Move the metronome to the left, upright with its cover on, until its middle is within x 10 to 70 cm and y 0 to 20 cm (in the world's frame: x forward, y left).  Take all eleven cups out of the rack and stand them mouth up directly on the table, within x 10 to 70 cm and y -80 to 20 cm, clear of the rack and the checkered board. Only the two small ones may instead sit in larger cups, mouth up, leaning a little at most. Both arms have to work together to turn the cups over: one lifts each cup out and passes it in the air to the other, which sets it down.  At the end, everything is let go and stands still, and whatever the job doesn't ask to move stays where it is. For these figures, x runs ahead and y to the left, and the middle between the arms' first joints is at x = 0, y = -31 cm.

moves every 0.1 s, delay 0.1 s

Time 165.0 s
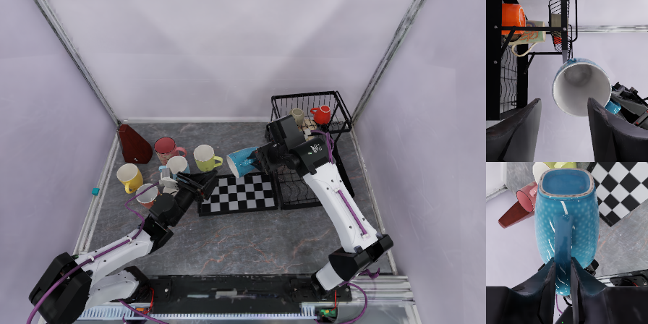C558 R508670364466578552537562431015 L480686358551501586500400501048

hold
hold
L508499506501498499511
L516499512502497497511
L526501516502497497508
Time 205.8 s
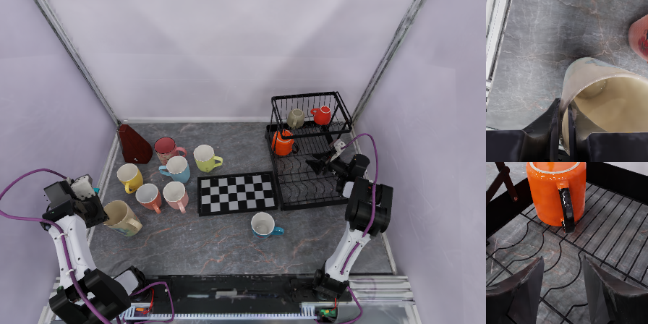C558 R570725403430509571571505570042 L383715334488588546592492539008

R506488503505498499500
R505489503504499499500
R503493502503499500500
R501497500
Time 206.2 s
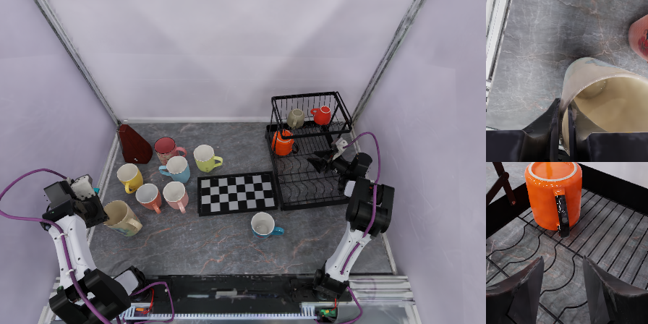C558 R572723404429507570571501571042 L383715334488588546592492539008

hold
hold
hold
R500502500
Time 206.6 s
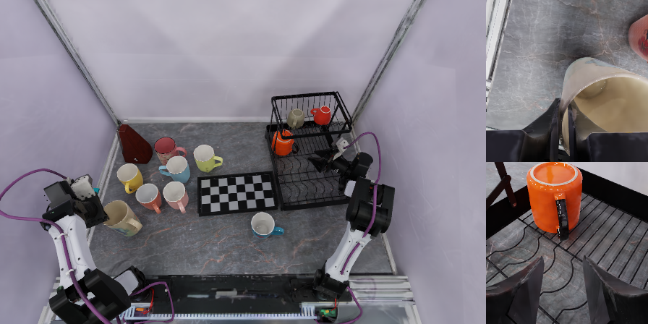C558 R572722404429506570570499572042 L383715334488588546592492539007

hold
hold
hold
hold
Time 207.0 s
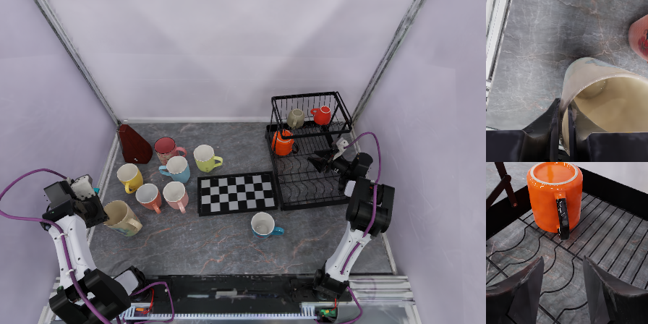C558 R572722404429506570570500572042 L383715334488588546592492539007

R493510507500499499500 L498503501
R486519513501497499500 L497507502501499501493
R478527520500496499500 L497510502
R472530524500495499500 L498512502
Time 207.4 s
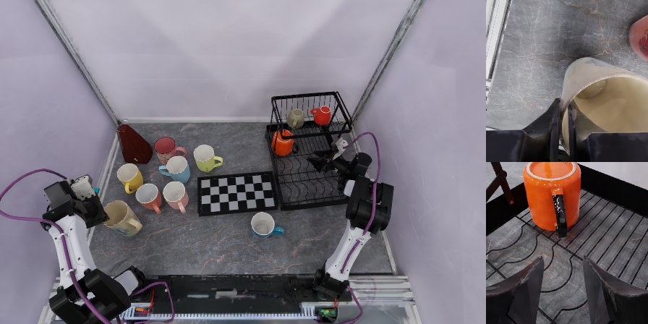C558 R571725406428506569569501572042 L383716334488588546592492539007

R474520520501496499500 L497508502
R475513521502497499500 L497505503
R477510523502498499500 L497504503501500502493
R476506525 L497503503
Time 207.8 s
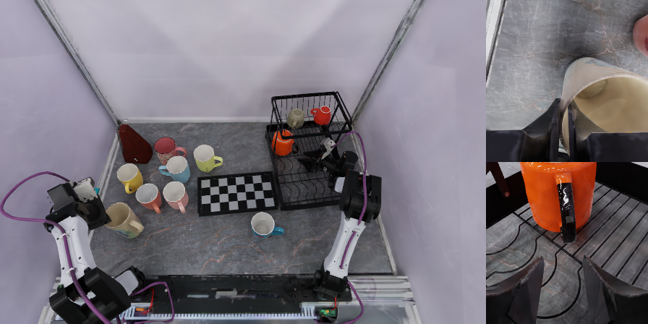C558 R563734411424507565565503576042 L383719333488589545592492539007

R474504523 L497502503
R477501516 L497502503501500501514
R482499512501500499500 L498501503502500501506
R490499508 L498502503501500501518
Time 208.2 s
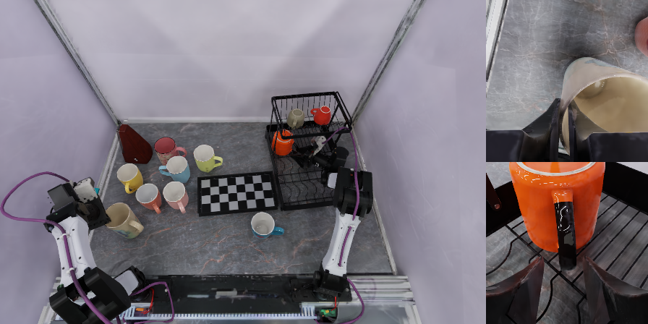C558 R556736417423507563563502578042 L383719333488588545591492540012

R495500506 L498502501501501501509
R496501503 L499503499500501501509
R496501503 L500504497
R496501502 L502505496
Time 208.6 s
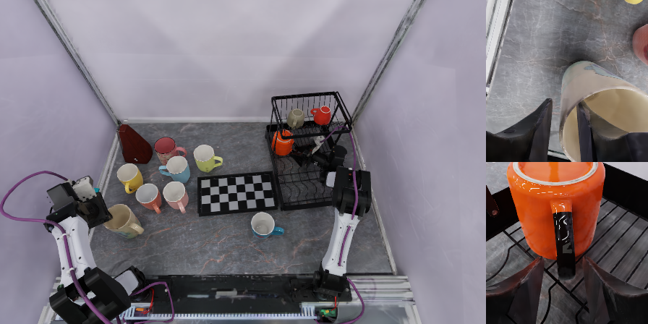C558 R556735418423506563563501577042 L382718335486587547591492540025

R496501502 L502504496
R496501502 L501502497
R496501501499500500490 L503492494497501499500
R498501500499500500490 L506482491495500497500
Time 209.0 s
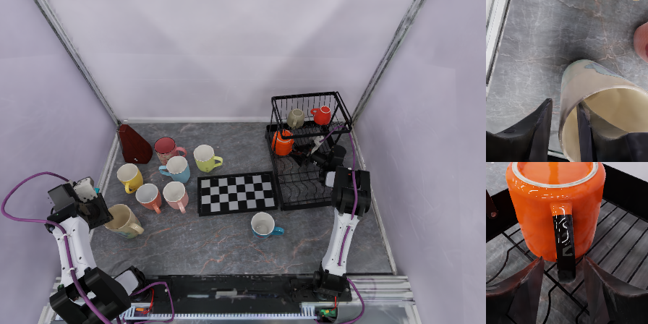C558 R555735418423506563564500577041 L382719334487587547591492540025

R500502499499500500476 L508467491496500496500
R500501498499500500483 L508454495498499496500
R500501498500500500488 L508457496498499495500
R500501498500500500488 L518462498500498490500
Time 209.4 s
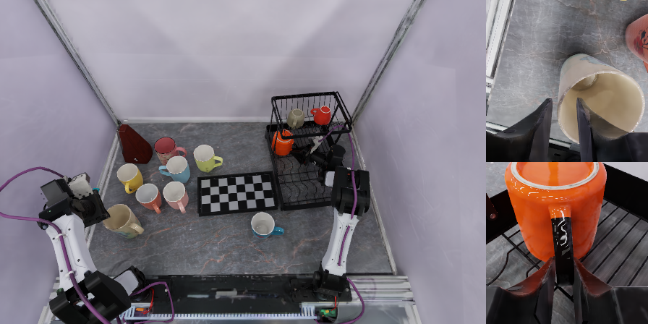C558 R554735419423507564564501577018 L383710334487588547592492540025

R500500498500500500488 L527467500501498485500
R500501498500500500490 L534466504503497482500
R499501498500500500491 L529473504503497484500
R500494496501500501491 L534475508505497482500
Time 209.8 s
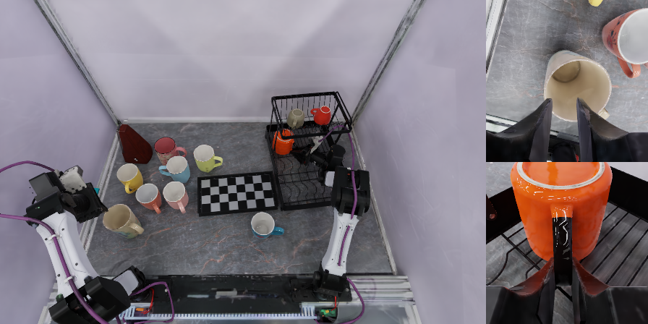C558 R555735419423507564564501577016 L387699335493586550590484541025

R500487495 L539477511506496480500
R500483495502500501490 L540476513507497481500
R503480488504499501490 L544474515509497480523
R505477482507499502490 L546475515511496479523
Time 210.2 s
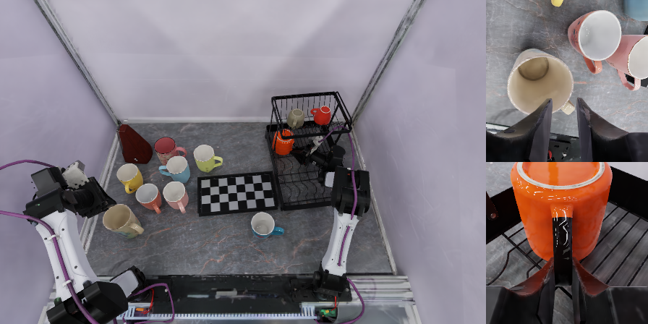C558 R555735418424507564565501576016 L396694338504583555586468541028

R506475480508499502490 L542477514510496481517
R508473477509498501490 L544480516511495480500
R514471475509499500490 L545485518511495479500
R514470477509499499490 L541490518509496480500
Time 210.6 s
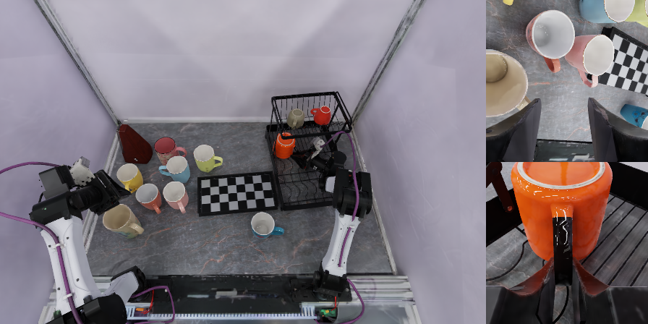C558 R555735412424505565565502576016 L408689341515576564579452538048

R517468478508500499490 L542488519510495480500
R521466481508502498490 L542486522511495479500
R521466484508503498490 L539487520511495481500
R524466478505507498490 L541486520512495480500
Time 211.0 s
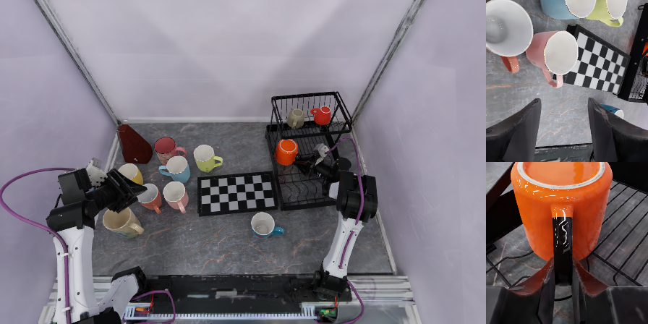C558 R557735404423505564564505577016 L421688345526567570568436535048

R523466472502508498490 L541485521512495480500
R516468470500508498490 L538486519511495481500
R512463472498508499490 L537486520511495481500
R509463475496509499490 L537486521512494481500
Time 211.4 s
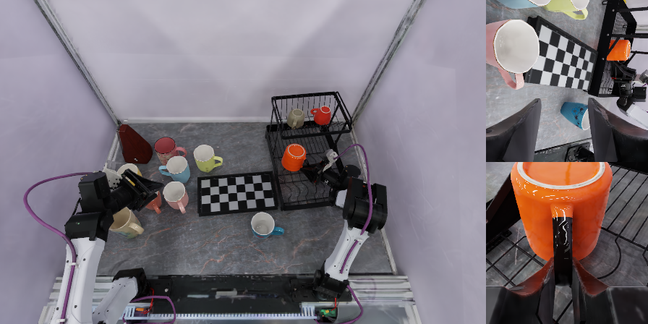C558 R563732394429509570570512570016 L435688347537555575556423529048

R506467476495508500490 L535486520512494482500
R503467477493509502490 L537485520512494482500
R501469479491509503490 L537482522513493481500
R500473481490508504490 L535482521512493481500
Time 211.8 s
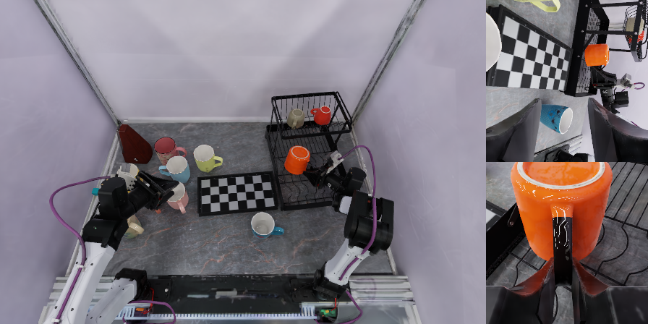C558 R564726386435515574576519563016 L448689350545544578544413523048

R497472480489508506490 L536482521513493480500
R493472478488509507490 L537479523514492478500
R491475478488508508490 L534480522513492479500
R488472476488509509490 L536478521513492478500
